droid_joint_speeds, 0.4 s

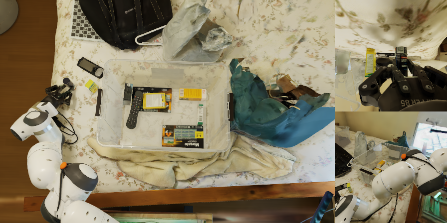R joints 55 73 -17 -64 -63 129 124, 696 430 63, 79 -41 -46, 46 89 1, 34. Camera 251 -68 1423, 24 1 -97, 3 -100 0

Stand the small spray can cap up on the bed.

[0.00, 0.02, 0.00, 0.02, 0.00, 0.00, 0.00, 1.00]
